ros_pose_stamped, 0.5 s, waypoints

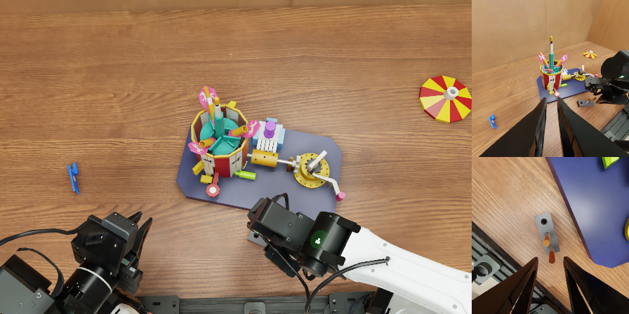R 127 -59 77, 11 12 -99, 76 -65 1, 38. L 139 179 279, 80 -45 -40, -49 -87 -1, 17. Camera 30 36 886, 33 -1 -94, -2 -100 0
right_pose: {position: {x: 0.1267, y: -0.0591, z: 0.0772}, orientation: {x: -0.905, y: -0.417, z: -0.078, w: 0.033}}
right_gripper: {position: 0.0377}
left_pose: {position: {x: 0.1394, y: 0.1788, z: 0.2793}, orientation: {x: 0.809, y: -0.217, z: 0.529, w: 0.135}}
left_gripper: {position: 0.0166}

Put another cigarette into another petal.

right_pose: {position: {x: 0.1295, y: -0.0581, z: 0.0711}, orientation: {x: -0.908, y: -0.410, z: -0.082, w: 0.034}}
right_gripper: {position: 0.0388}
left_pose: {position: {x: 0.1396, y: 0.1788, z: 0.2793}, orientation: {x: 0.809, y: -0.217, z: 0.529, w: 0.135}}
left_gripper: {position: 0.0163}
